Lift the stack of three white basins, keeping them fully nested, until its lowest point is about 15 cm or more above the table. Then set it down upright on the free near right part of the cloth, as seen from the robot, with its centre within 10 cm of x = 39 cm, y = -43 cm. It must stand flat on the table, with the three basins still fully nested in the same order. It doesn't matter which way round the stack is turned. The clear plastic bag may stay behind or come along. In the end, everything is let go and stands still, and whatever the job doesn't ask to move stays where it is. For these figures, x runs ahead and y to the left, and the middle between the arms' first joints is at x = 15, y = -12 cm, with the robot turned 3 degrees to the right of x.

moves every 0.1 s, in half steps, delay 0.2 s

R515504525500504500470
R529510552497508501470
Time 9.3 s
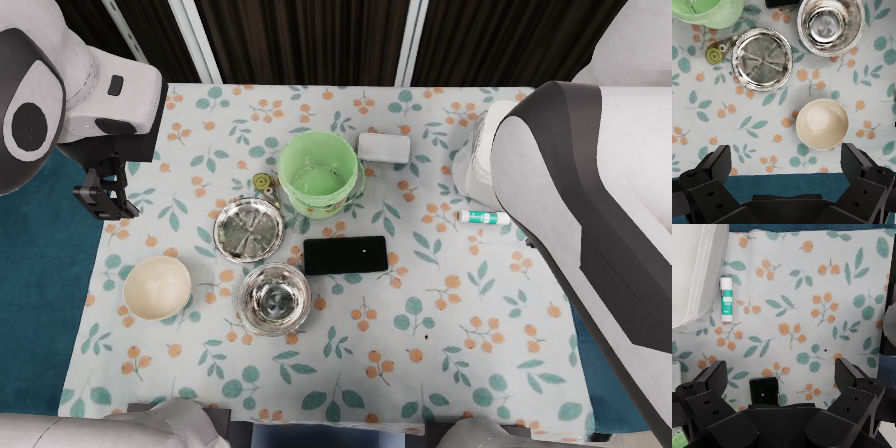C568 R563631307502600497499497400085e558545191 L438629316500600501495500400085e432546197

R530510551497508501474
R541518568495510501484
R546524579495510501494
R552526592493510500500
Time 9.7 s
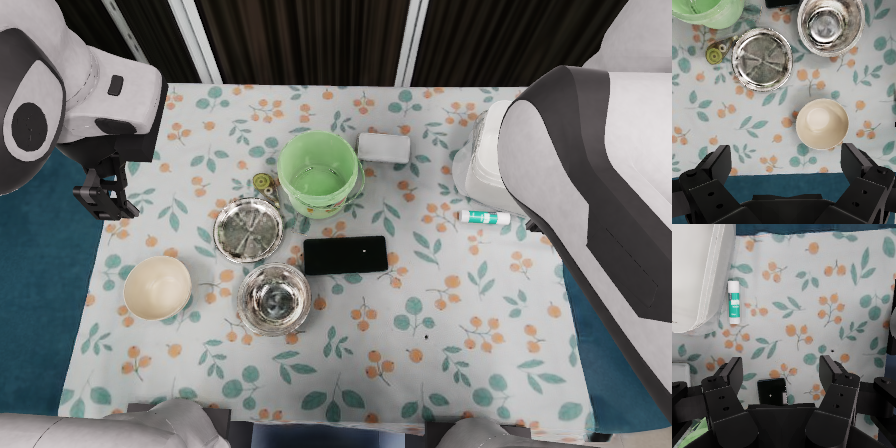C568 R565631312501600498496498400055e558543196 L438629316500600501495501400085e432546197

R545524576494508499500
R548524580494506499500
R552524585494506499500
R557524592494506499500
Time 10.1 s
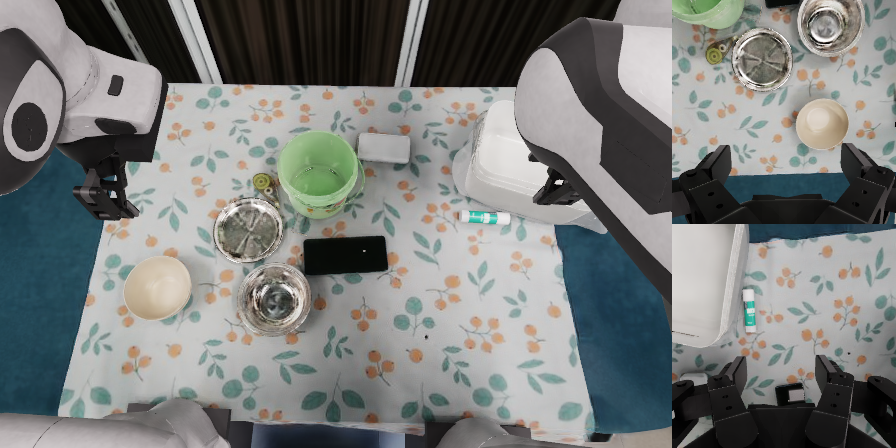C568 R570633321500600497491497400055e559540206 L438629316500600501495501400085e432546197

R550522576494504499500
R552526580494504499500
R553528583494504499500
R557528592495506497500
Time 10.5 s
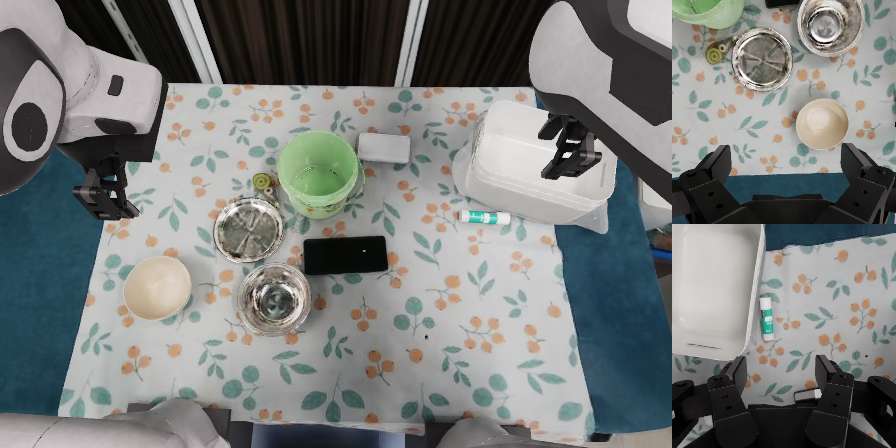C568 R576635332499600496486496401055e560538220 L438629316500600501495501400085e432546197

R547524577495504497500
R550528581494504499500
R550530584494504499500
R557532592496506500500
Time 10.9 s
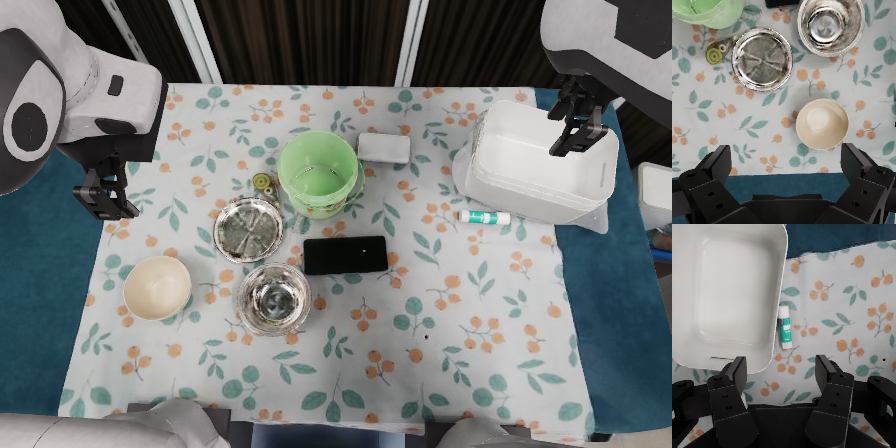C568 R582637341499600495483495402055e562538231 L438629316500600501495501400085e432546197

R547528577496504500500
R546532579496506500500
R547536582495506501500
R549538590496506502500
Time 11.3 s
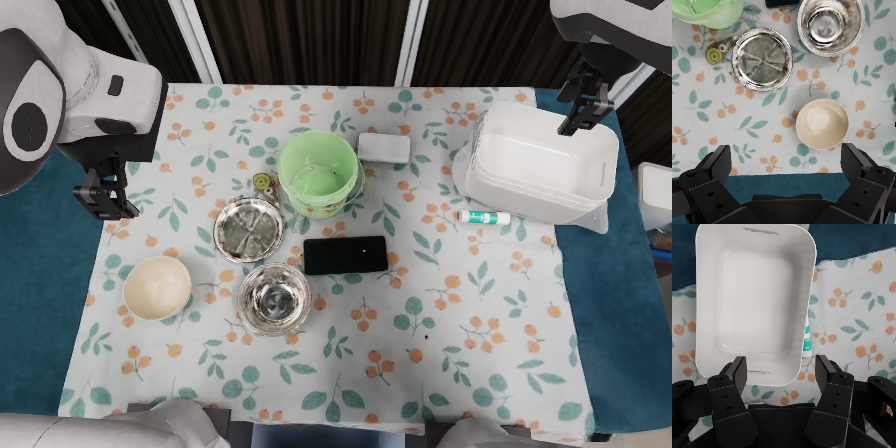C568 R588640351499600494480494402055e564540243 L438629316500600501495501400085e432546197

R539532575496506502500
R540538577495506504500
R539540579495506504500
R539540579494508506500
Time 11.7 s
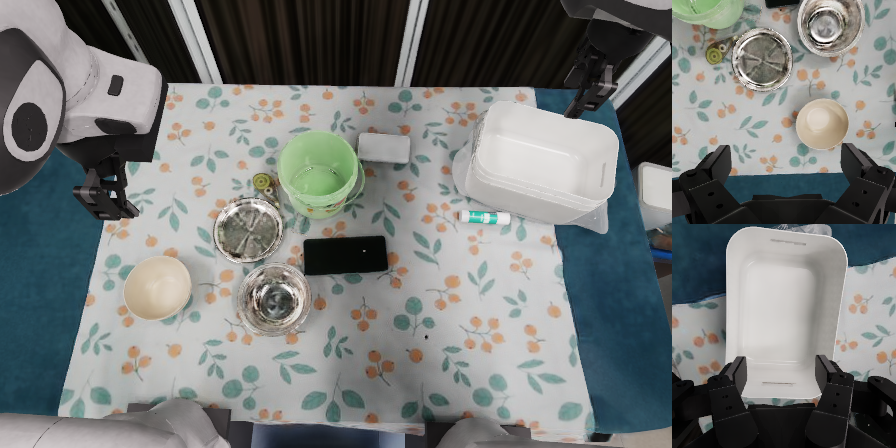C568 R595644361500600493477494403055e566543255 L438629316500600501495501400085e432546197

R535538570494506506500
R531538561492506505500
R526536550492506505500
R519530542494504506500
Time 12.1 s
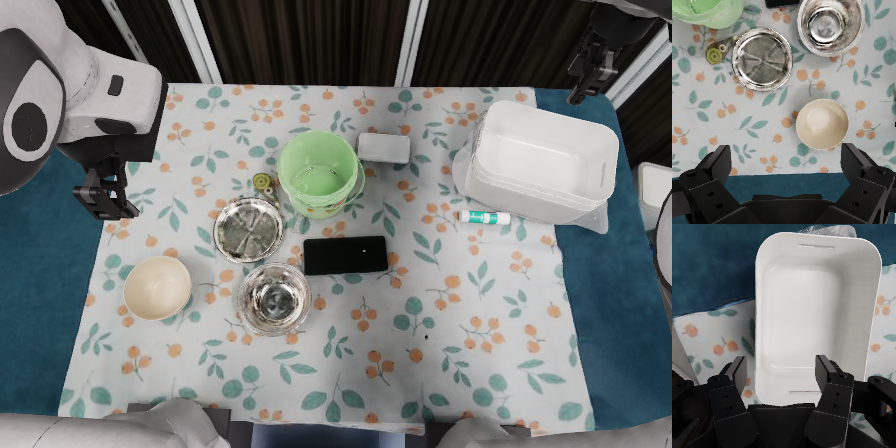C568 R599648370499600493474493404055e568548264 L438629316500600501495501400085e432546197

R516526535495504504500
R513522529495504504500
R511520525495504504500
R508518521495504504500
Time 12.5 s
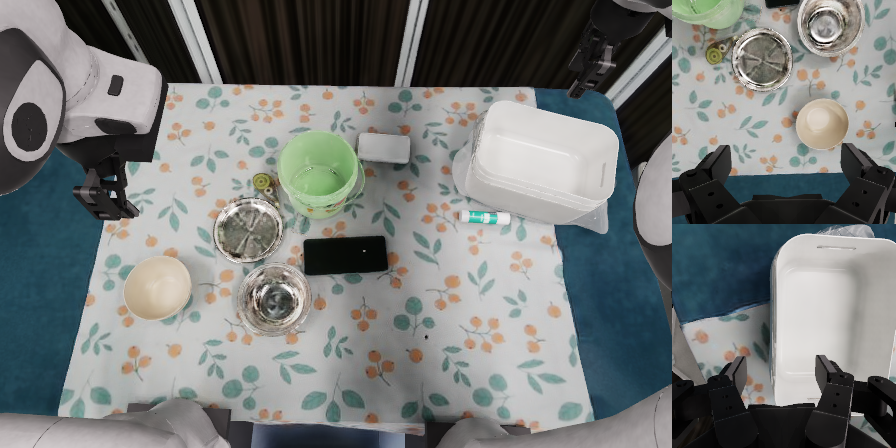C568 R603652376499600492472492404055e570552271 L438629316500600501495501400085e432546197

R508518521495504504500
R509520520495506504500
R507518516495504504500
R504514512495504504500
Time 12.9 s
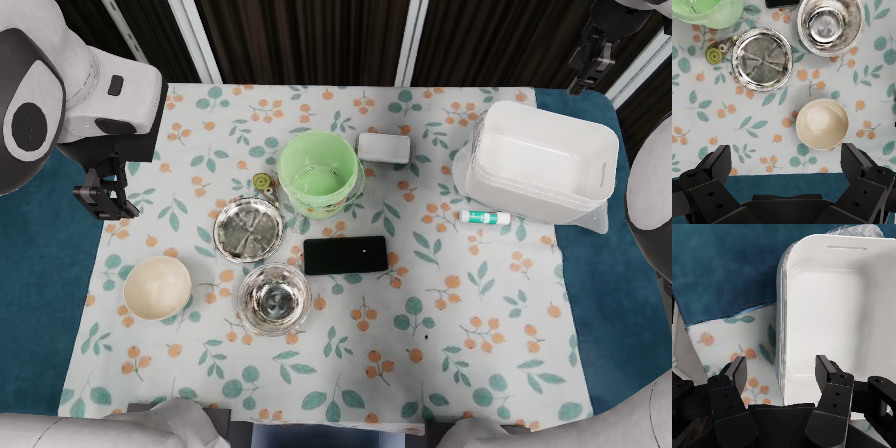C568 R604653378499600492472492404055e571554273 L438629316500600501495501400085e432546197

R502510508495504504500
R501508505495504504500
R501508505495504504500
R501508503495504504500
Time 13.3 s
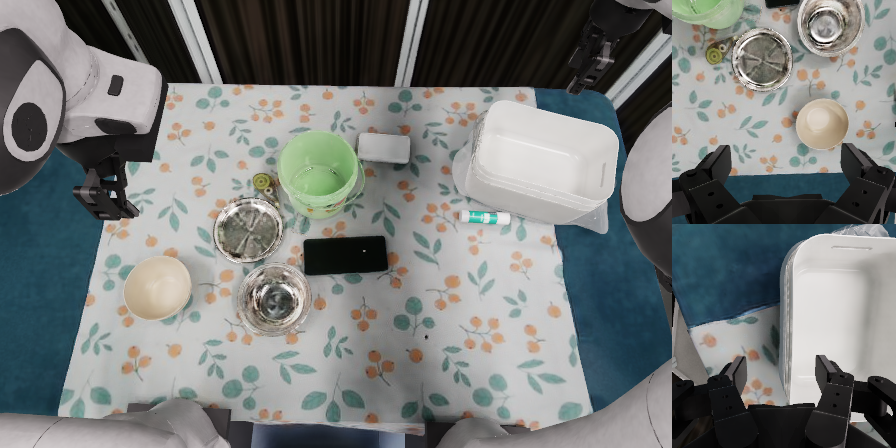C568 R604654379499600492471492405055e571555275 L438629316500600501495501400085e432546197

R502508504
R502506504
R501504503
hold
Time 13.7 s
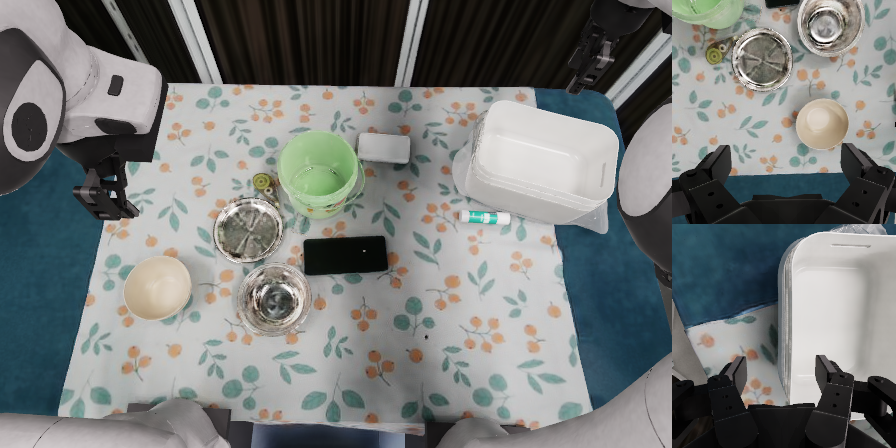C568 R604655379497599490470490405055e572556276 L438629316500600501495501400085e432546197

hold
R498496499
R498496499
hold
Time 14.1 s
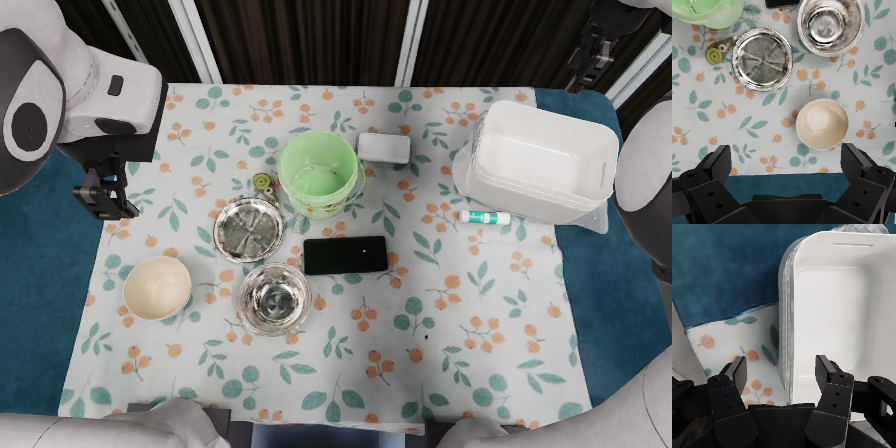C568 R605655380496599490470489405055e572557277 L438629316500600501495501400085e432546197

hold
R498500496
R498500496
R498500496
R498522492
R497546489
R496574484
R498598485
R497594489
R499596490
R499596490505498499500
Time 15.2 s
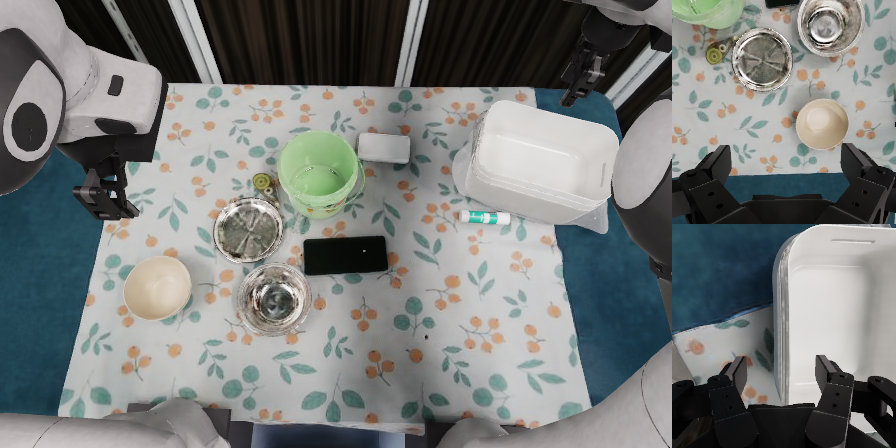C568 R604665377496599488469487406055e572558278 L438629316500600501495501400085e432546197

R498582492505498499500
R496586491505498499500
R496590491507498500500
R496568495507496500460
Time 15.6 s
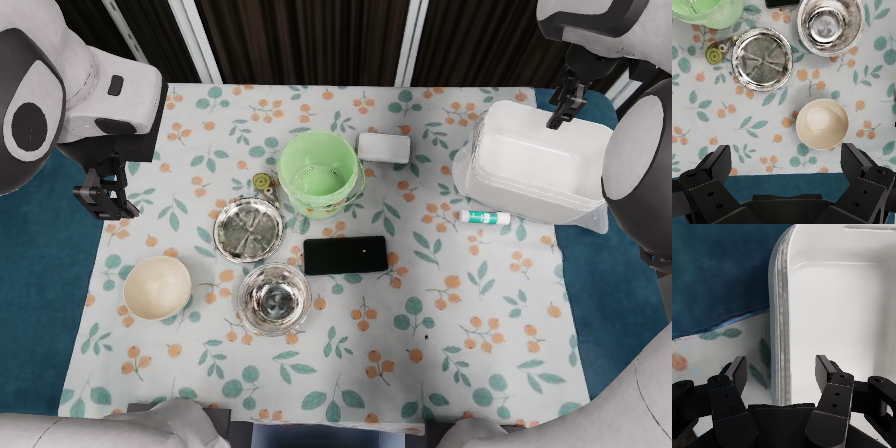C568 R604676375496599487469487406055e573560281 L438629316500600501495501400085e432546197

R497546498504496500460
R498522503504496500460
R498508508507496500460
R498502511507496500469
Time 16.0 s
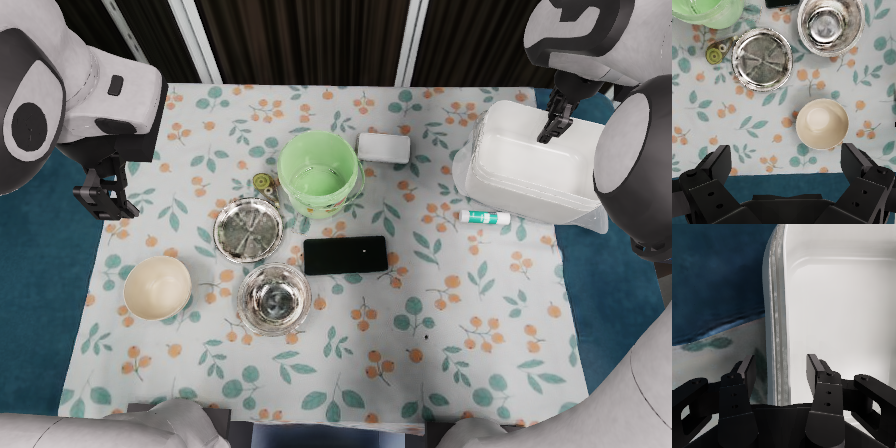C568 R604686373496599487468486406032e573563283 L438629316500600501495501400085e432546197

R498502508507496500479
R496504502504496500488
R497504498503496502494
R497504498502496501494
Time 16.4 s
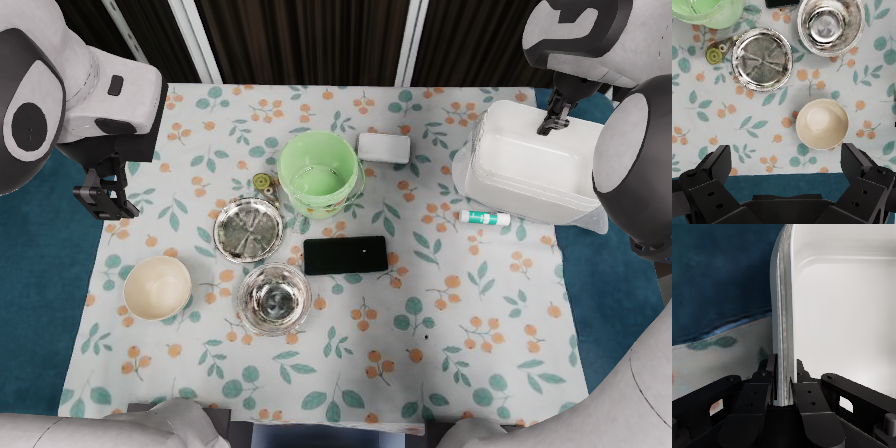C568 R604686374497599489468489406006e573563283 L438629316500600501495501400085e432546197

R497504498502498501494
R498504499
R498504499
R498504499
